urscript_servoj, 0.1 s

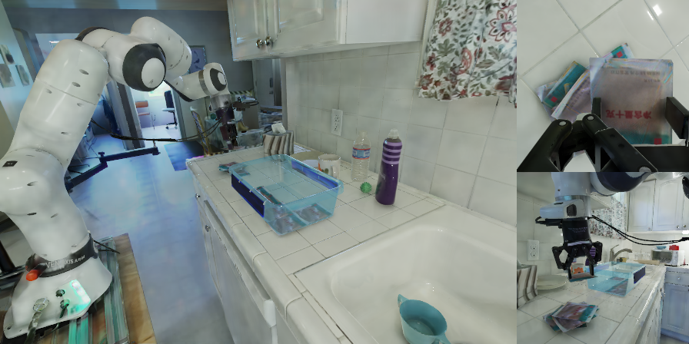R joints -1 35 40 -86 -37 104 -90, 614 273 125, 5 -25 -97, -68 -72 16, 64. Camera 156 -695 438, 47 79 -38, 84 -53 -7
servoj([-0.0224, 0.6173, 0.6912, -1.5006, -0.6467, 1.8137, -1.5730])
rq_move(69)

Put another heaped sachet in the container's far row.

servoj([-0.1147, 0.4818, 0.6826, -1.6646, -0.5762, 1.9074, -1.3842])
rq_move(98)
